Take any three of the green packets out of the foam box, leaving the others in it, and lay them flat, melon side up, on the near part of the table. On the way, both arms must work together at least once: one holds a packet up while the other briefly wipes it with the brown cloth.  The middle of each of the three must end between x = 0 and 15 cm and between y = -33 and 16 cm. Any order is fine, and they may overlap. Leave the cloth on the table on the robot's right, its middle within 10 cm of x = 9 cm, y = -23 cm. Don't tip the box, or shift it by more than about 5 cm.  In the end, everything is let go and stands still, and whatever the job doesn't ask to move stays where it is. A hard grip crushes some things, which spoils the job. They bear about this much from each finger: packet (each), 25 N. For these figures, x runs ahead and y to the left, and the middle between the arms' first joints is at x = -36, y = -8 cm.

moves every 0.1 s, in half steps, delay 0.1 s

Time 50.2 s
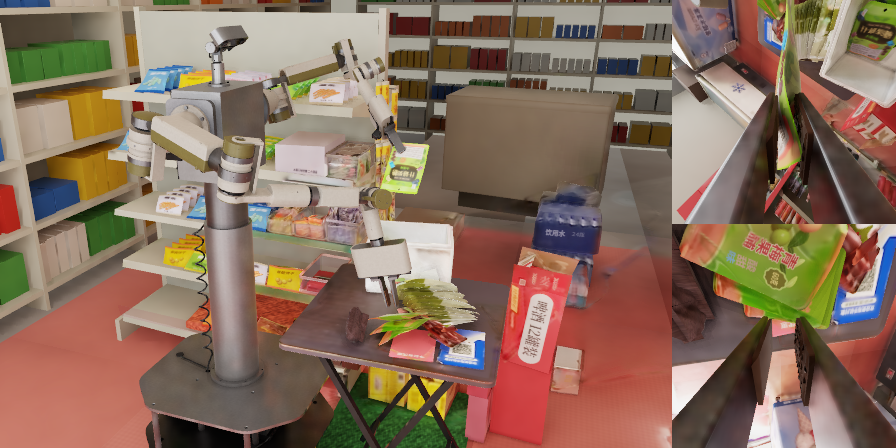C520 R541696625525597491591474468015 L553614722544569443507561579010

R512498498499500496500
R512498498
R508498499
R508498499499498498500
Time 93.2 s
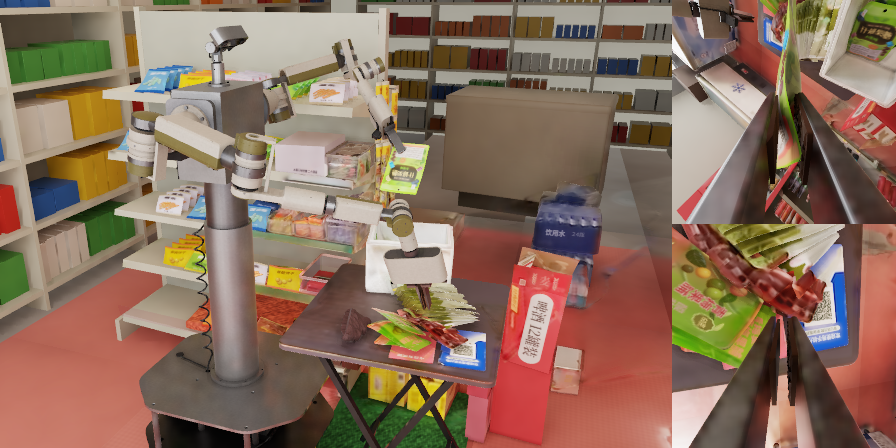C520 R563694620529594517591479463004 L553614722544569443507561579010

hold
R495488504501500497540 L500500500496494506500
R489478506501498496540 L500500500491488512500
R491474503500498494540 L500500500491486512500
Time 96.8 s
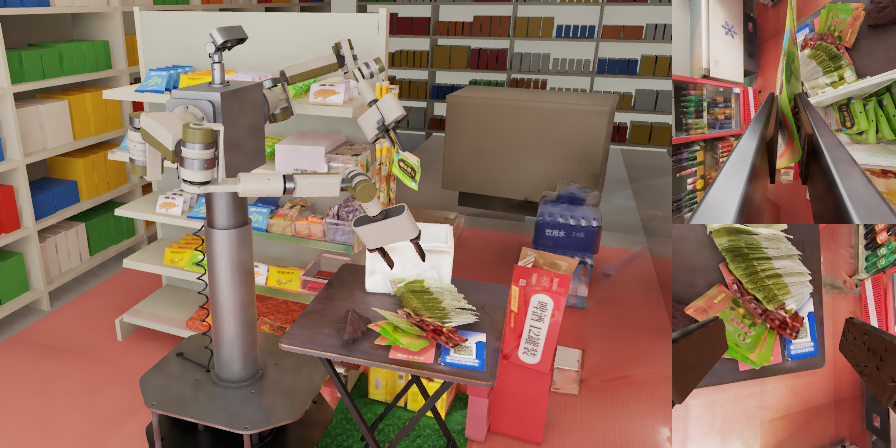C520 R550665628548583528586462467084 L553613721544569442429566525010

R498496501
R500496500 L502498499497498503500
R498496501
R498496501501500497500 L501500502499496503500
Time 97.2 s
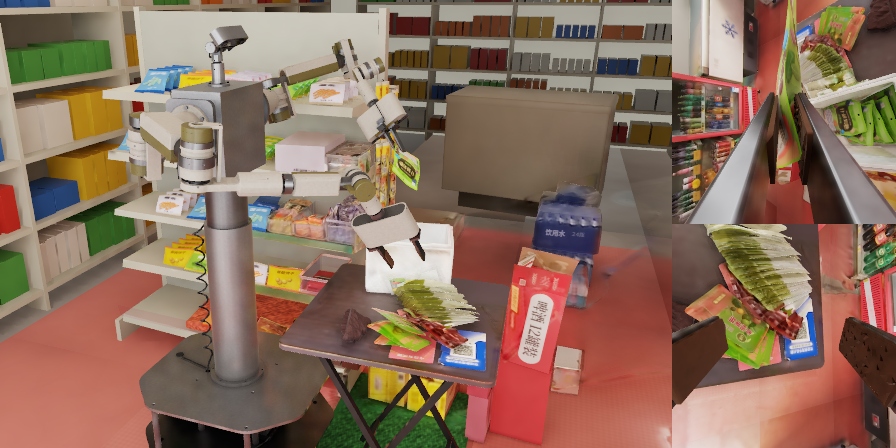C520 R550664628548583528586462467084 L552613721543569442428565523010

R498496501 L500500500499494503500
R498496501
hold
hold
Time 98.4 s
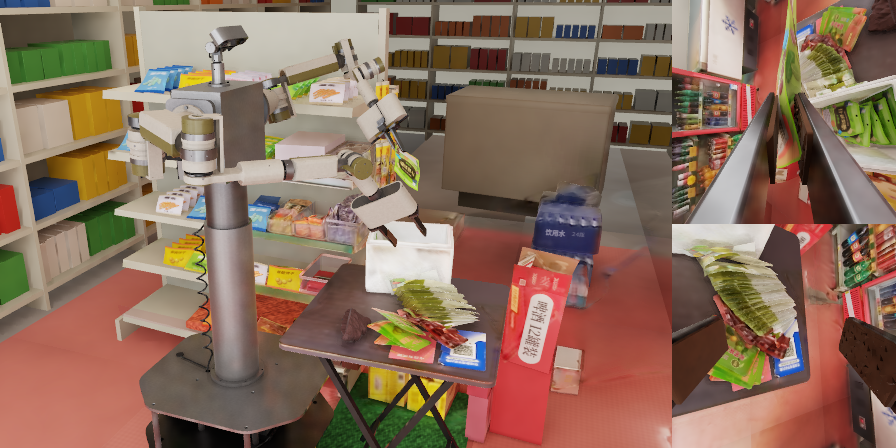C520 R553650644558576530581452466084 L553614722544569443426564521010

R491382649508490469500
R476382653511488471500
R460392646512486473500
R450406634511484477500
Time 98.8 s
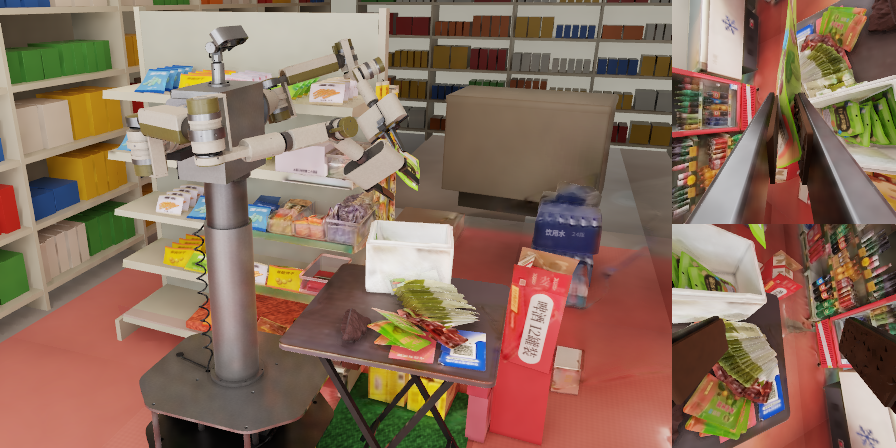C520 R550626675571559539571438466084 L553614722544569443426564521010

R449424614510486481500
R455444588508488487500
R471470549504492492500
R489488517
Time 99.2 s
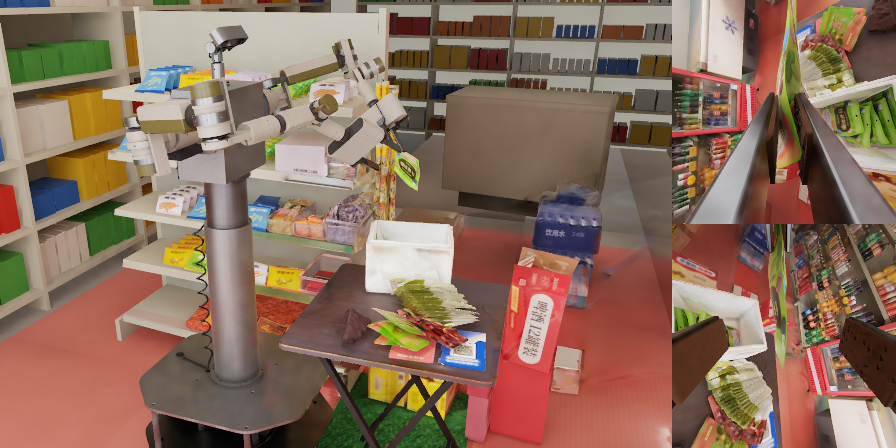C520 R540611697573547550566432468084 L553614722544569443426564521010

R499498503
hold
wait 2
R522514515503502503500
R562540544508506506500
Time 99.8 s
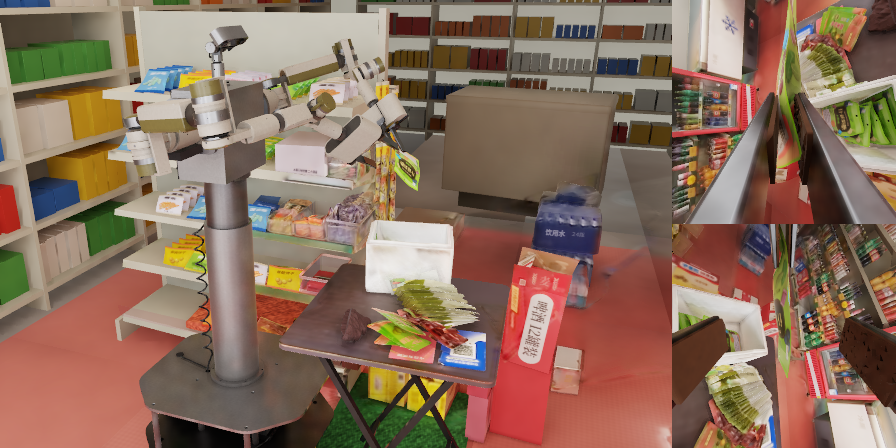C520 R540611699573547550566432468084 L553614722544569443426564521010

R564548549508506506500
R527528529504502505500
R503508509
hold
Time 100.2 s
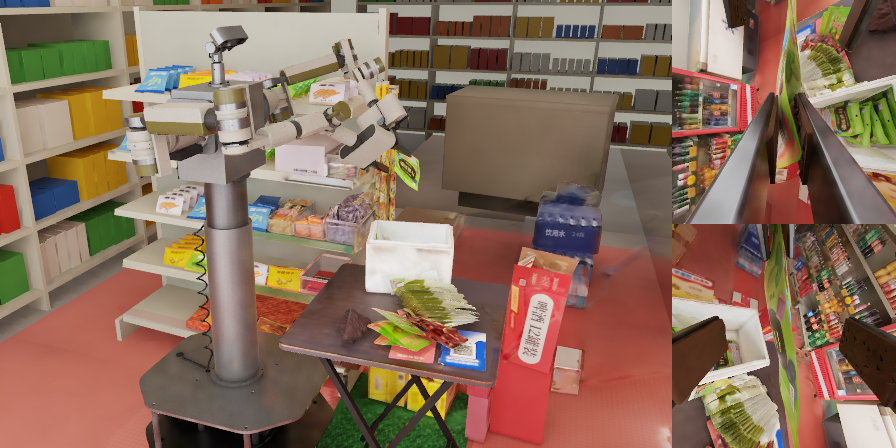C520 R549617706573547550567436463084 L553614722544569443426564521010

hold
hold
R502500499500500500460
R500500500500500500460
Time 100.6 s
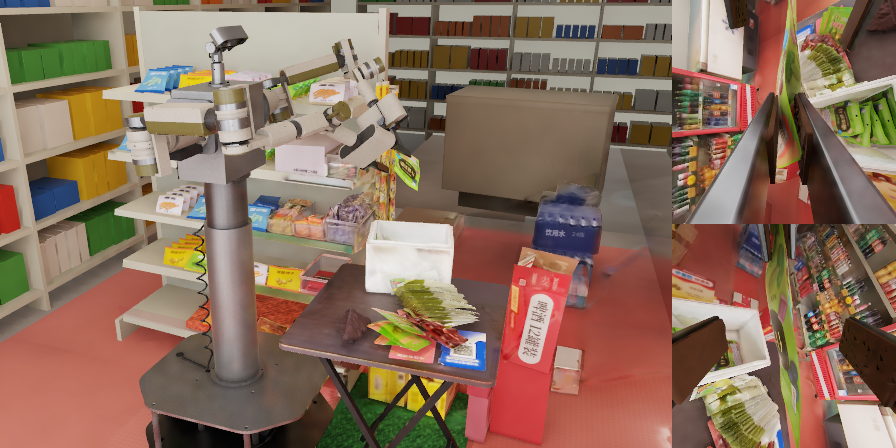C520 R549617706573547550567436462073 L553614722544569443426564521010

R500500500500500500460
R500500500500500500469
R500500500500500500487
hold
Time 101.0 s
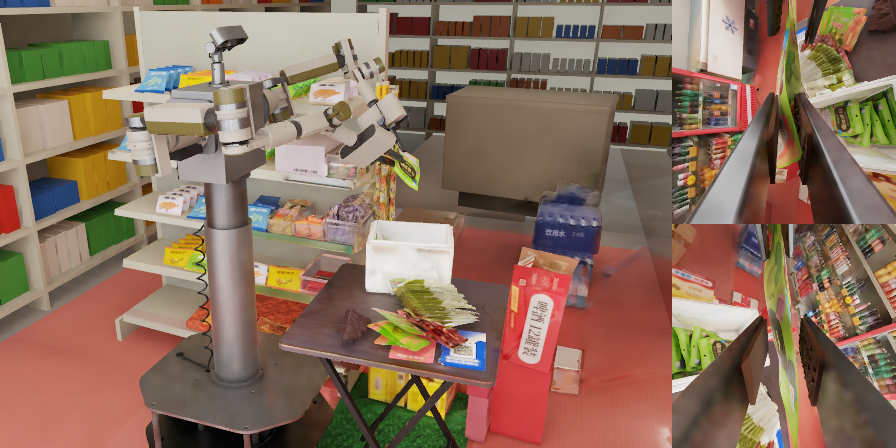C520 R549617706573547550567436462021 L553614722544569443426564521010

hold
hold
hold
R500500500500500500489
R499500498500500500489
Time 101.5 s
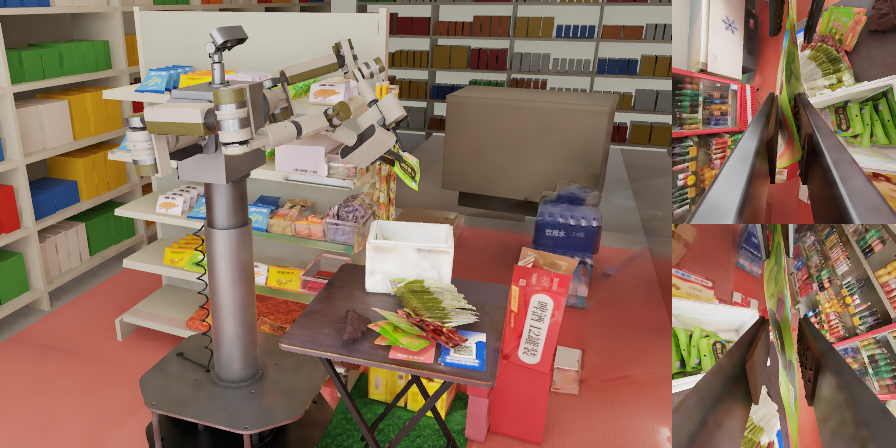C520 R550617706573547550567436463013 L553614722544569443426564521010

hold
hold
hold
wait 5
L501500502498500501527
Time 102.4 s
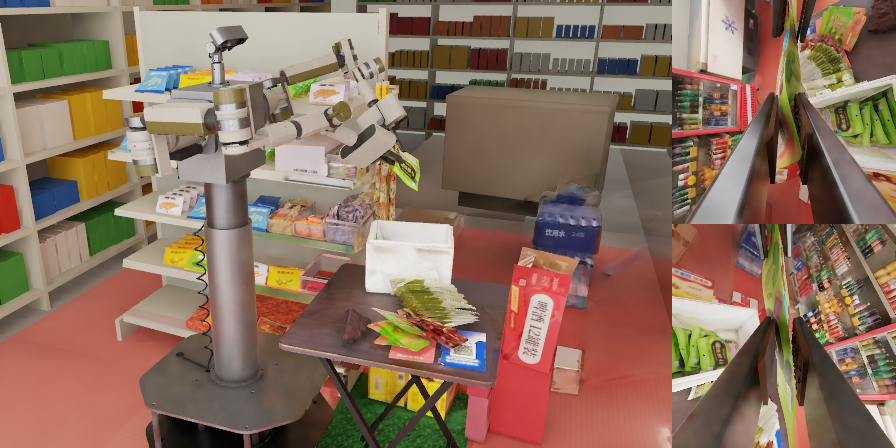C520 R550617706573547550567436463011 L553614722544569443426564521010

L500500500498500501527
L500502500502500499508
hold
hold
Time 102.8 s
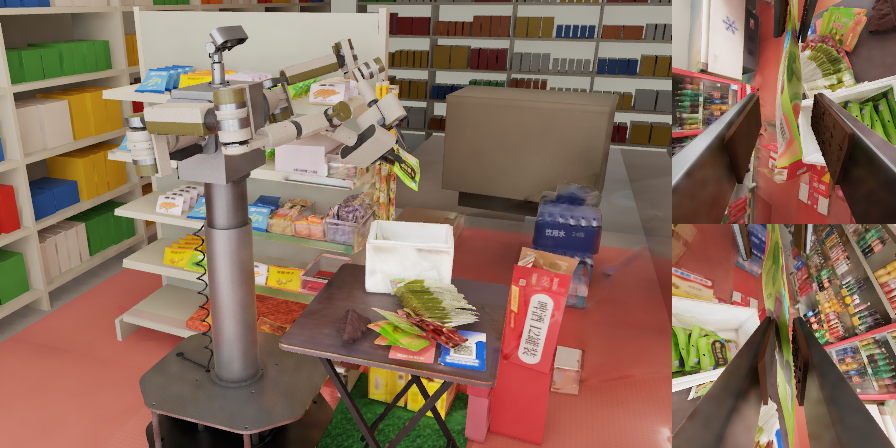C520 R550617706573547550567436463011 L553614721544569443426564521036

hold
L484476521500500500520
L470452540500500500520
L462434554500500500524
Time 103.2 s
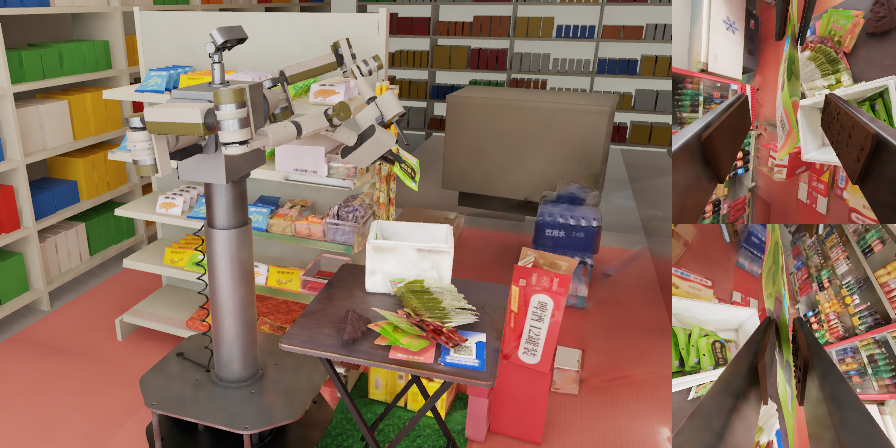C520 R550617706573547550567436463011 L550610724544569443426564520054

L458426561499500498520
L457422564497500499513
L456420567498498501508
L477452536
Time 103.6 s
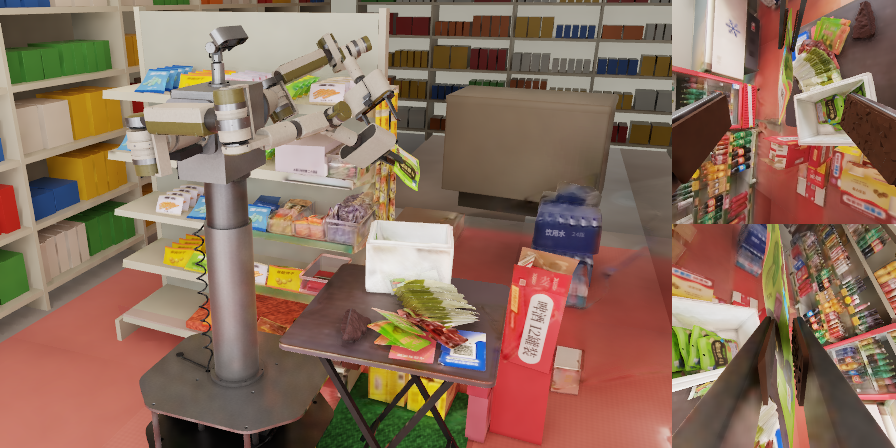C520 R550617706573547550567436463011 L540595737543569442425563520083

L498486507
hold
hold
R496512495503500503500
R486548477512504517500
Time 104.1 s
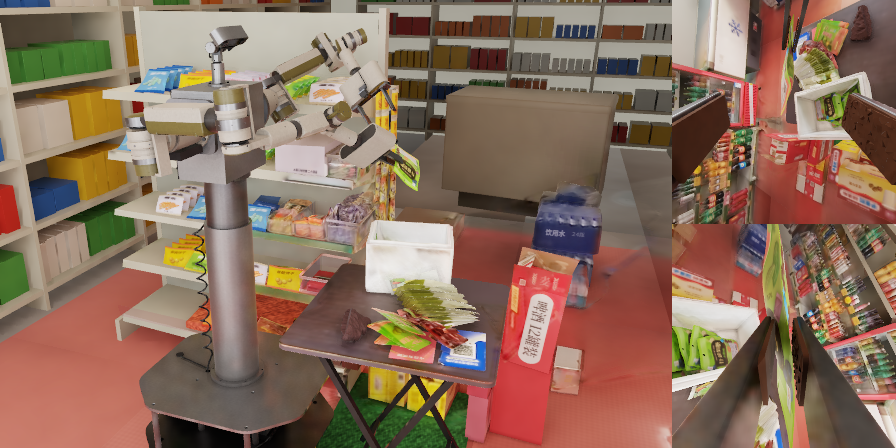C520 R550617706573547550567436462011 L539590740544569442425564519083

R471590455523512534500
R454622442530516549500
R434642434537518557500
R418650429543524561500
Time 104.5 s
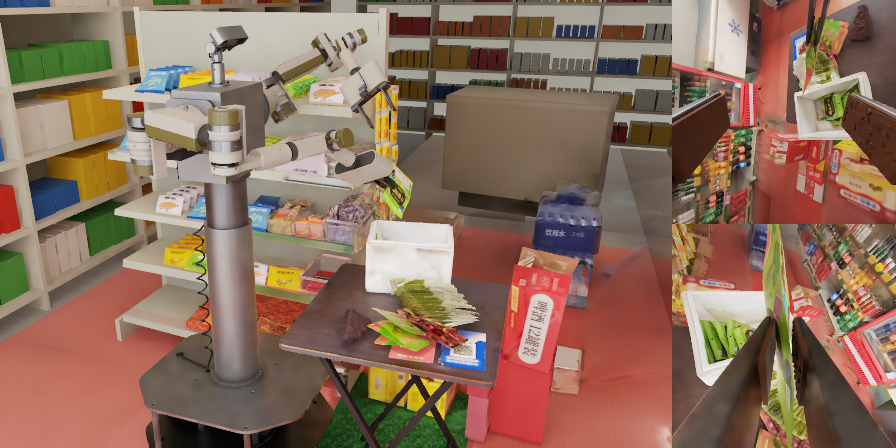C520 R542638696562556554577466446011 L539590740544569442425564519084

R406648431544528563500
R401636437541528562500
R403620441537528557500
R415594452532524548500
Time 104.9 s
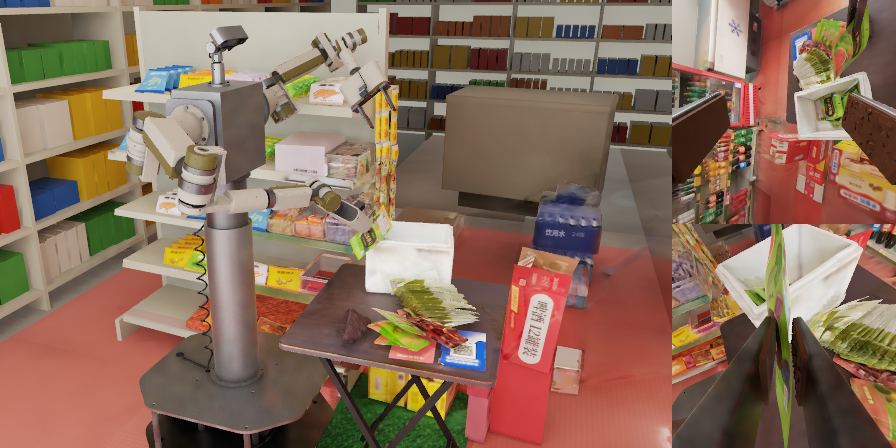C520 R522667683546563563567521429011 L539590740544569442425564519084

R434570464523520536500
R460542478514514521500
R484516491505504507500
R497504497
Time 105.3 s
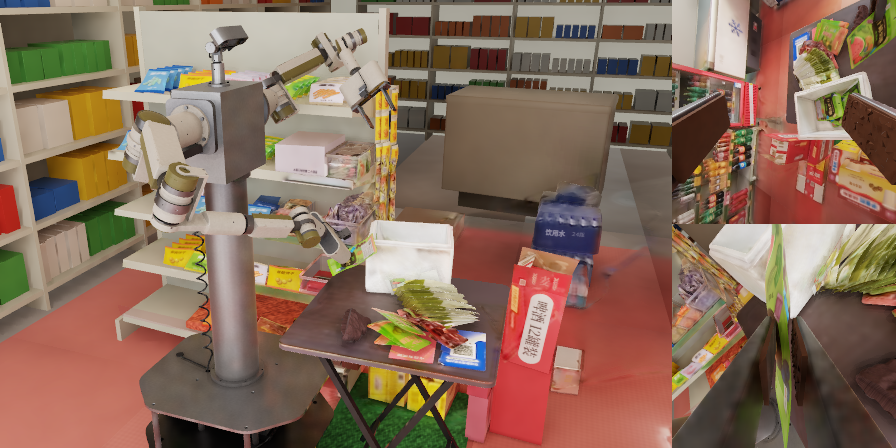C520 R510680676540562567551546427011 L539590740544569442425564519084

hold
hold
hold
R499532509510510518500
R494608530535536558500
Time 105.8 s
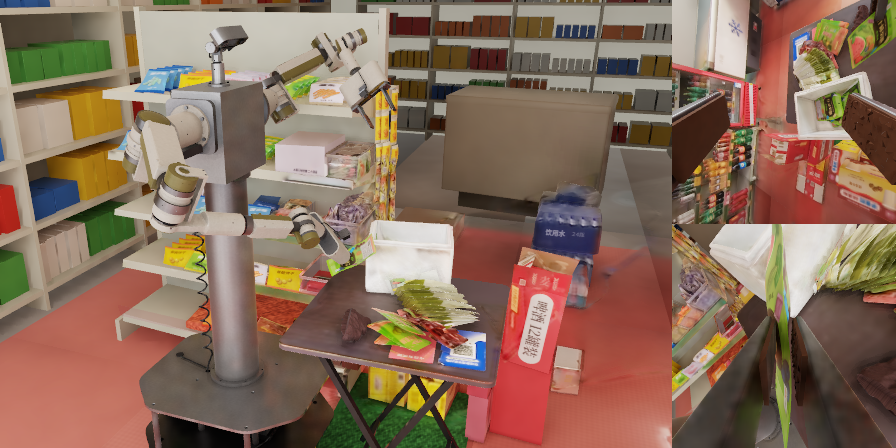C520 R510681677539562568548548427011 L539590740544569442425564519084

R482664546551552584500
R478640540540542566500
R485564522516518528500
R493514505502502506500
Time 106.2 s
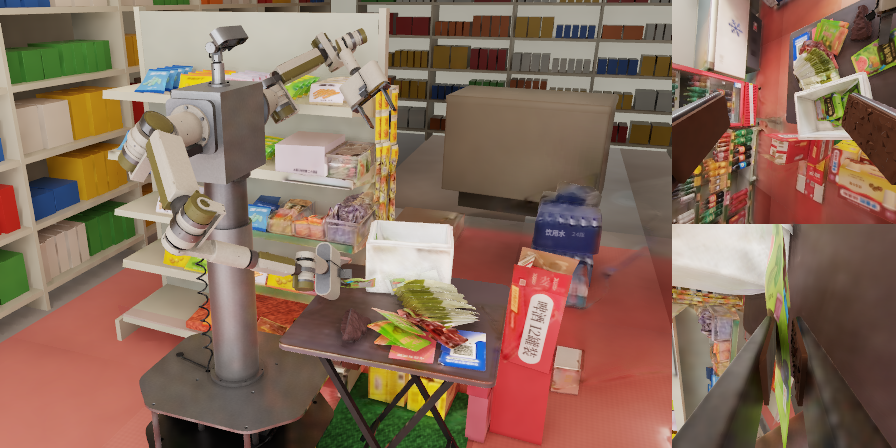C520 R507707683533559574497579438010 L539590740544569442425564519084

hold
hold
hold
R502512499
R502522499
